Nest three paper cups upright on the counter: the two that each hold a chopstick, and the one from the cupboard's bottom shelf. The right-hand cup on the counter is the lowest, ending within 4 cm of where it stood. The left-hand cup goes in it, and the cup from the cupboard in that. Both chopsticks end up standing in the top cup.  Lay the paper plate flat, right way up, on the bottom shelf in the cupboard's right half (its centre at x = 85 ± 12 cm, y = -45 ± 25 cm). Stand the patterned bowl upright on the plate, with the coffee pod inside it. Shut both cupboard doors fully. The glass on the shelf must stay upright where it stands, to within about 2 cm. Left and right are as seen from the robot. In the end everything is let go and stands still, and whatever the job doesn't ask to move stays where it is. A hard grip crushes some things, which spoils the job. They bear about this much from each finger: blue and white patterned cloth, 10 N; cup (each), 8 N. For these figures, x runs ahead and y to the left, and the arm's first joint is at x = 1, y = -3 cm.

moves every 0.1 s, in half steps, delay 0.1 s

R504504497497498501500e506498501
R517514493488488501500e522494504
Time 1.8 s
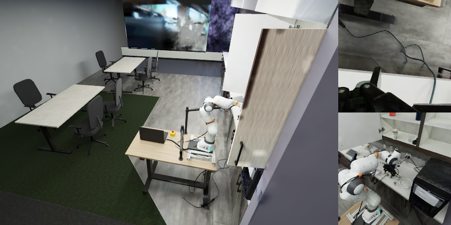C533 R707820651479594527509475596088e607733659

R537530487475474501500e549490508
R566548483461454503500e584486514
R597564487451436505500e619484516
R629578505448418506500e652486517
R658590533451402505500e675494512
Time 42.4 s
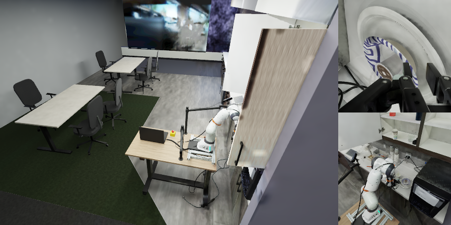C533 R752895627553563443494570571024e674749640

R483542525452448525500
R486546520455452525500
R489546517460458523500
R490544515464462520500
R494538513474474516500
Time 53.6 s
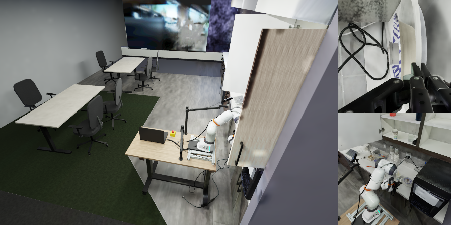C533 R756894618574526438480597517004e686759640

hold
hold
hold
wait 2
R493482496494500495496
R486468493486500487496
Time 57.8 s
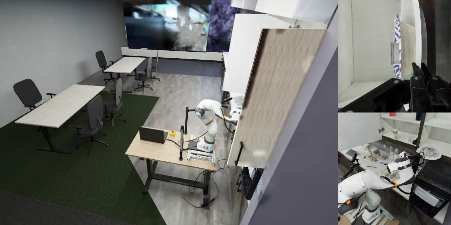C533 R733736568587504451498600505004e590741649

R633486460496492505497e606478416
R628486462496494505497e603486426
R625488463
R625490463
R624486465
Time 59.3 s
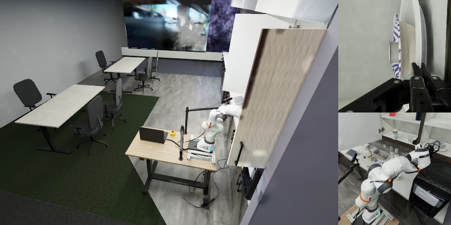C533 R787740552589506454494600502004e636740621

R500512500
R500512500
R500512500
R500514500
R500512500
R500512500
R502512501
R501512503
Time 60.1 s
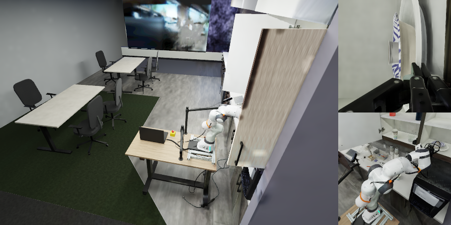C533 R786741552589506455495600502004e635740620

R503510504
R502508505
R502508505
R502508505
R502508505
R502508505502500501514
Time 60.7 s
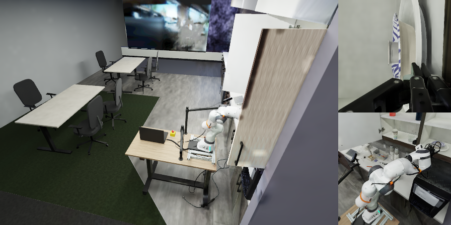C533 R786741551589506455495600502004e634741618

R502508505502500501509
R502508505502500501509
R500506504
R501506503
R501506503
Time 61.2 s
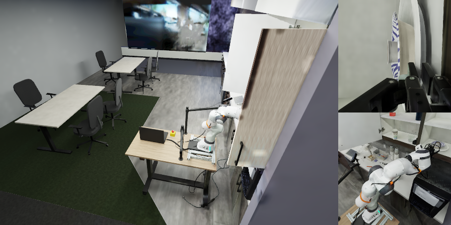C533 R787741552589506455495600503013e634741619

R501506503
R501506503
R501506503
R501506503
R501506503
R501506503
R484504510
R469504518
R451502527
R439502528
R418500531500502500500
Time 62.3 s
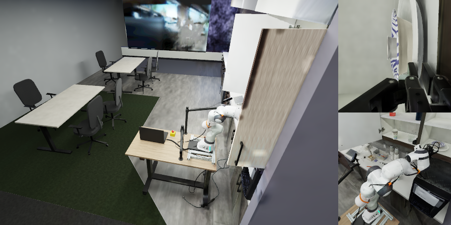C533 R783741555590506456494600502013e629740621

R399498533500504500500
R378494503489512508500
R363496466480518514500
R354504433471524524500e439482584
R353514417467528531500
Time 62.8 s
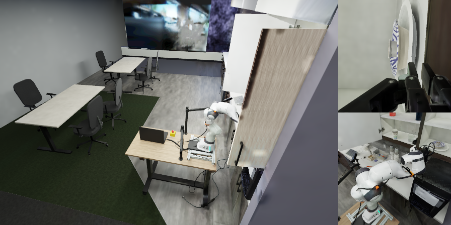C533 R763739557587507450490599495013e615736632

R353522413468530533500
R356528412470534534500
R359538411472540535488
R357546410474544534488
R357552410475550532488e501496585
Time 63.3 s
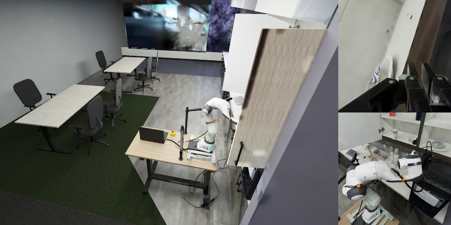C533 R735738542573508432466591475007e609734649

R357556410477556529500e500500578
R356560416478560527500
R354562420481560524500
R352564421480560523500
R348562419480560523500
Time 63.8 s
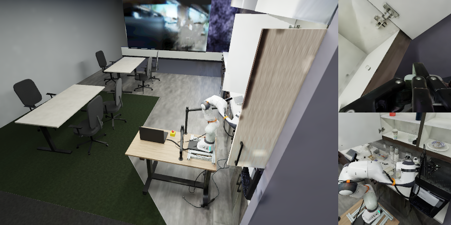C533 R711742527544504410439575474001e609733663

R345560416478558523500
R344560413475556523500
R346556409470552525500
R348556406467548526500
R355558400466546528500
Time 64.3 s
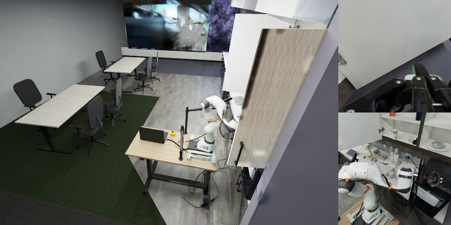C533 R683748514508489401419557487000e611733667

R360562394467544526500
R367568389467542526500
R372572384465542525500
R377574387464540527500
R382576387464540527500
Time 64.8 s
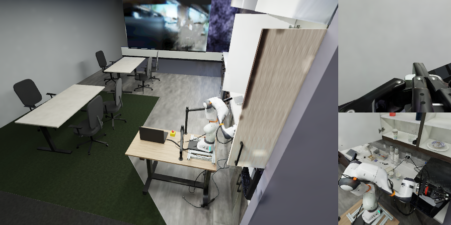C533 R655754502481464409407537505000e619732659

R386578391464538529500
R390574388464538529500
R398568390464536529500
R405566389465532530500
R417562397470526525500
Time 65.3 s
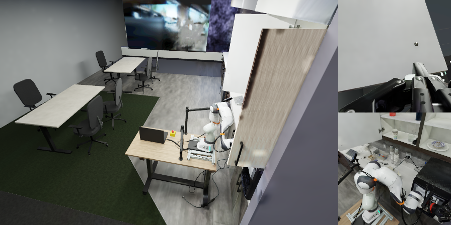C533 R632762491465439429406521529000e633734636

R426558406472522522500
R452546425480512513500
R474534443487502505500
R489526459492496498500
R493520470495494496500
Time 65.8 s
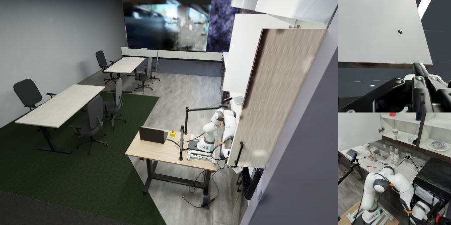C533 R622768482464427442409512540000e642744616

R490518475495492496500
R490522475497492496500
R492526476497492496500
R495526478499494497500
R502520483
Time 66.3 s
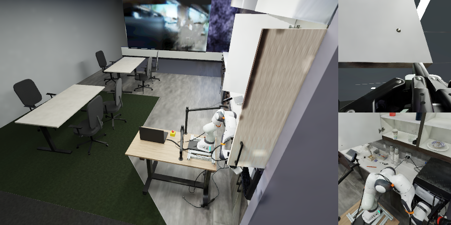C533 R620768480464426443409514539000e643745614

R505510489
R504502495
R499496502
R496494505
R494496504
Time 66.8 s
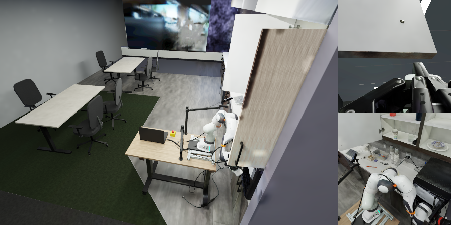C533 R621771478465426443408515537000e645748611

R496496505
R497496505
R497496505
R497496505
R495496473
R491494442
R487492404
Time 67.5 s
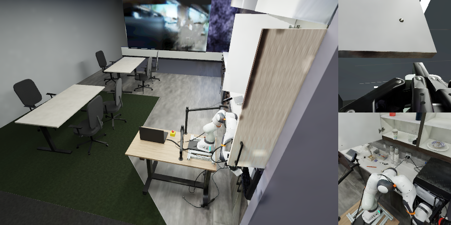C533 R621770477465426442408515537000e645748610

R482494378
R484490368497502505500
R487486367496504507500
R496466403496504509500
R502446436496504509500
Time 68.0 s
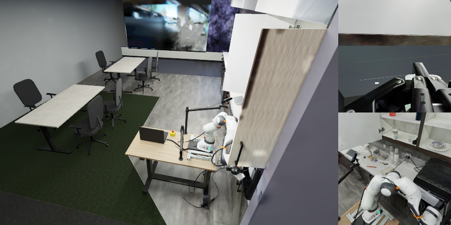C533 R617765460463428441408518536000e644753604

R507444477498504508500
R511450505500504509500
R512470530503504508500
R517488546505502509500
R522502569505500512500
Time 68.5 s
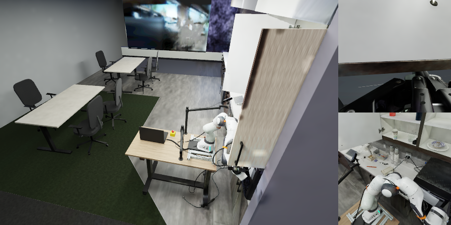C533 R617755456463426444408519536000e644754603

R527508591506500514500
R541506627505496518500
R551500656504494520500
R564496678504492520500e461414635
R574492694504490520500
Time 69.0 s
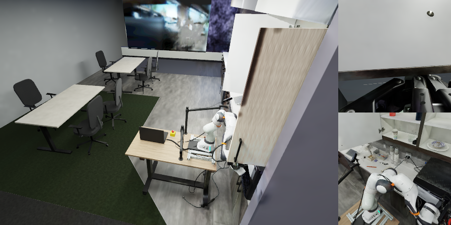C533 R621756471467426441407514534000e642746614

R587490700502488519500
R595490702502486519500
R599488698500484518500
R603486695500482518500
R607484690499480515500
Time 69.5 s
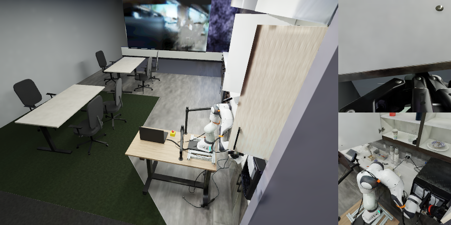C533 R635757500477426437404507527000e633734636

R613482689497478514500
R619478685494476513500e428492629
R623476680492476512500e441500625
R629474674492476512500
R629474665492478512500
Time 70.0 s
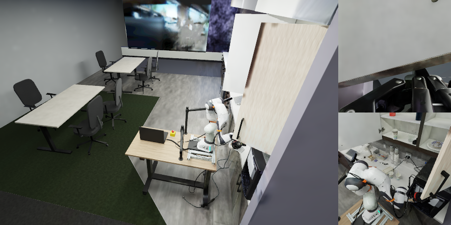C533 R656758528490427432401503511000e620731655

R629474654493480510500
R631476646494480508500e475512574
R639478635495480506500e487510558
R646480625496478507500
R655480611496478507500
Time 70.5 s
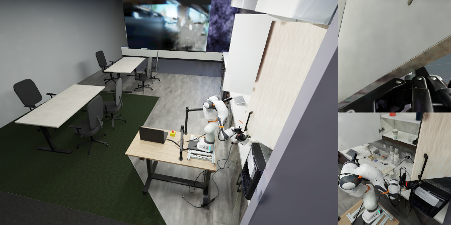C533 R682757553503427432400501494000e616732667

R660482601498476508500
R665482585499476506500
R674482572501476507500
R684486556503476508500e570490470
R694494541503474508500e589490459
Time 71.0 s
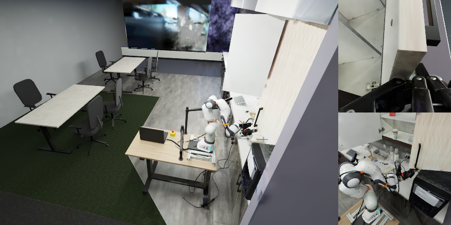C533 R709756571518428433403499475000e617732668

R702498528503472508500
R708500517503470508500
R705502504504470506500
R701500498504468506500
R682500493502470505500
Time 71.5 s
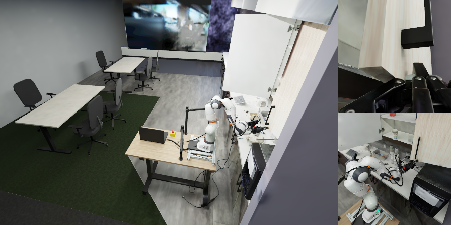C533 R740755577534433434409496458000e629731663

R664502489502472505500
R636504486501476503500
R614504485501480503500
R598504486499482502500
R590504484499482502500
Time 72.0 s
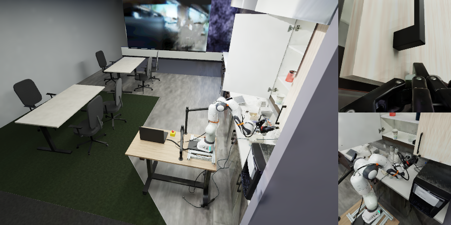C533 R763755576544436437417496445000e640732655

R569504487499486502500
R551504487497490501500
R535504488496494500500
R525504490496496500500
R522504491495496502500
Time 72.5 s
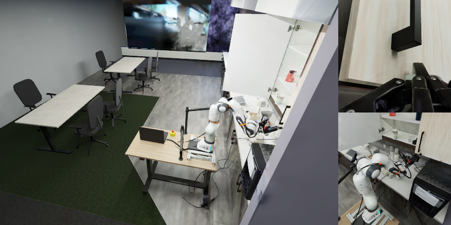C533 R771755576548437438419496441000e644733652

R522504491495496502500
R521504493
R517504493
R511504496
R504502500
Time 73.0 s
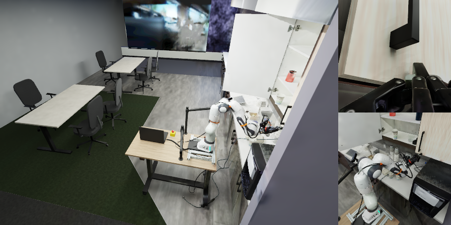C533 R773755574550437440420494440000e645733651

hold
R496496505
R493494505
R498494504
R505494503
R508496502
R513496500
R517498497
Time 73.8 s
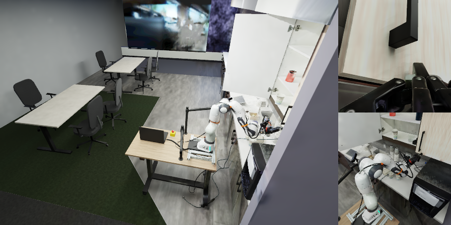C533 R774755574550437441421495439000e647734650

R520500496
R522502495
R525502494
R522502495
R528502493
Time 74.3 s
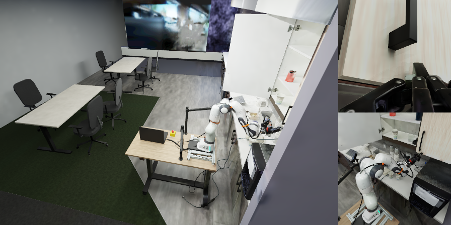C533 R776755574549436441421495439000e648734649

R500500500500500500500
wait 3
R467500508
R434500517
R412516544510514507500
R394528571518528513500
R398538599528542520500
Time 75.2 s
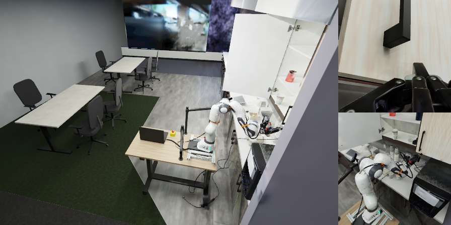C533 R772757574548438438419497441000e646734651

R415544623533550527500
R437534634538546532500
R454522631539540535500
R472496620537524534540
R488474610536512531540
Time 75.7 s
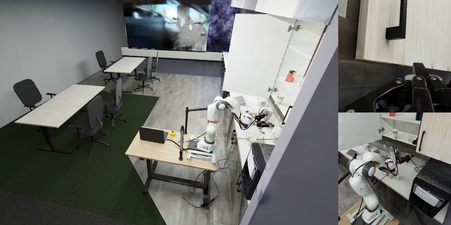C533 R763764597536459416407495463000e636732662

R505442607537496529540
R516420613537486529540
R522406620538478527540
R524398625538474527540
R527400627538472527540
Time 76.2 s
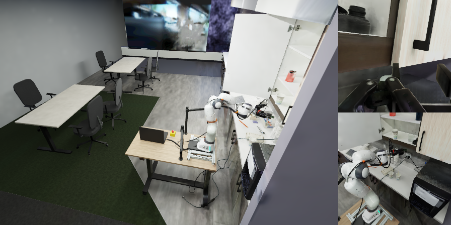C533 R769752619545484412411488456054e625732668

R532404627538470527528
R539414626539466526516
R543420626537462525500
R549430631536454522500
R558438637536448522500
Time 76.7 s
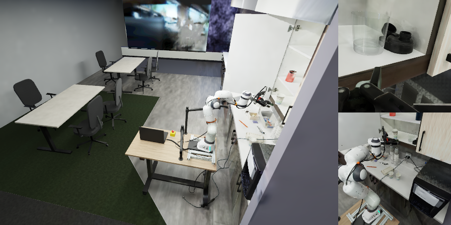C533 R776733644562510423423489437088e619732667

R566452643536442518500
R574462645535436515500
R576476640532436511500
R573482634529436510500
R564486616525444508500
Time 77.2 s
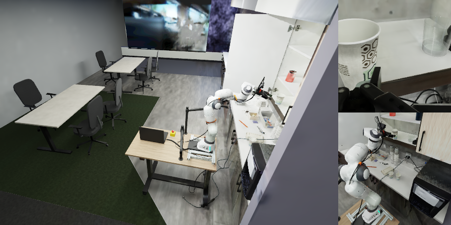C533 R786722669584528454452500412088e622732664

R554488604522450506500
R536492571513466504500
R522496546509478504500
R511498528505488504500
R506498521503490504500
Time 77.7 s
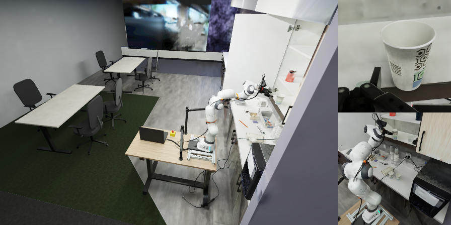C533 R793720682591533476472508404088e627731661

R502498519503492504500
R503500517503492504500
R502500514503494504500
R502500510
R503500504
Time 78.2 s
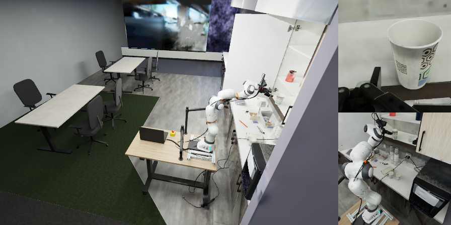C533 R793720684591535479475509404088e628731661

hold
hold
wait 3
R514524494
R529546485
R545566477
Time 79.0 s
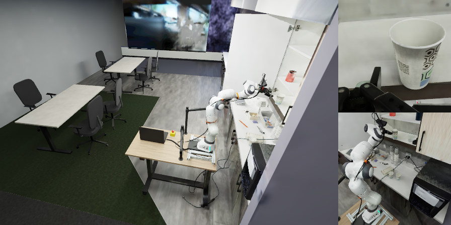C533 R795721684591535480475509403088e629731661

R554576471
R558564468
R554550471
R552530476501504494500
R551512478499504493500
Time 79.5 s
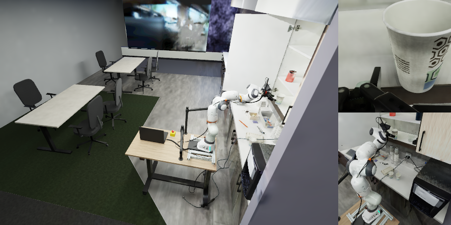C533 R805733680591537481477508403088e637732660

R554502480499504493500
R556500481501504494500
R544498484501504494500
R529496487499504493500
R513492491499504493493
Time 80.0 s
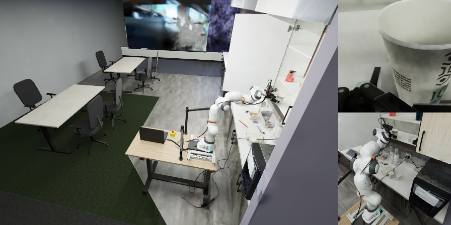C533 R813736678591537481477509403088e645733660

R504490493499504493493
R499490493501504494493
R499492493501504494500
R499494493
R498498495
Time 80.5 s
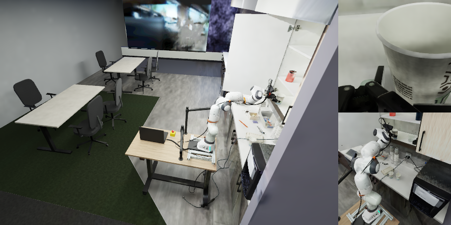C533 R815735678592535481476509403081e646734660

hold
hold
hold
hold
R496486498
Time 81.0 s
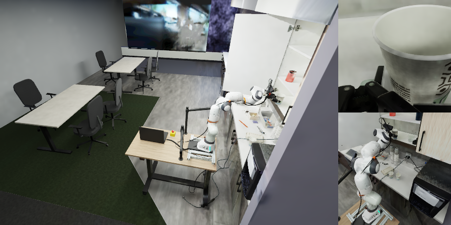C533 R815735677592534480476509403081e646734660

R496470498
R496454498
R496444498
R494438499
R488432501498500508500
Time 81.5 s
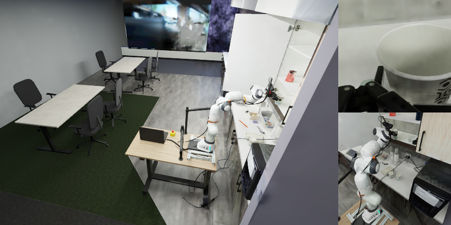C533 R815728677593532480476511404081e646733660

R453450510498500508500
R420468519498500508500
R385496522498500508500
R356516521497502510500
R352568499499512511500
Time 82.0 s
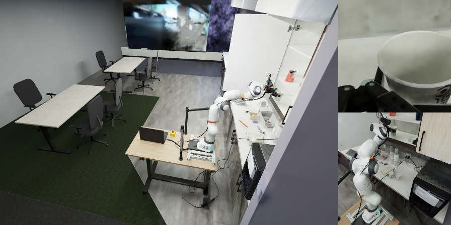C533 R808717680593530480476510403081e641733661

R356614476501524512500
R377656451502532510500
R398678435501538507500
R419684420499536506500
R431678413500532504500e435510537
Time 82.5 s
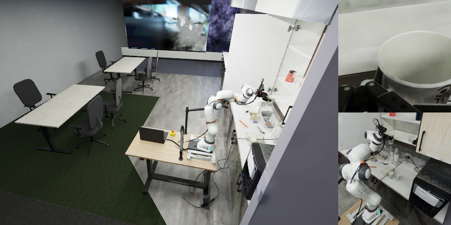C533 R790736678589533468463510408081e623731663

R444668406500526504500e450508534
R453656401499520502500
R462648399497510501500
R470644398
R475642396500500500500
